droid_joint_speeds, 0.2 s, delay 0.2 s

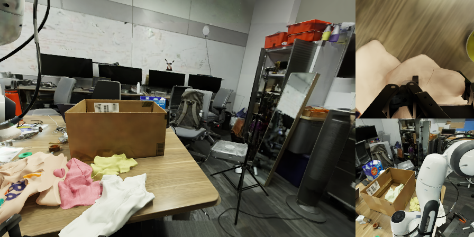R joints 15 33 28 -136 -26 166 94, 309 395 67, -9 15 -99, 52 85 8, 49. Camera 3 -260 450, 96 12 -27, 15 -99 9

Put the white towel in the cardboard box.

[-0.01, 0.00, 0.01, 0.00, 0.00, 0.00, 0.00, 0.40]
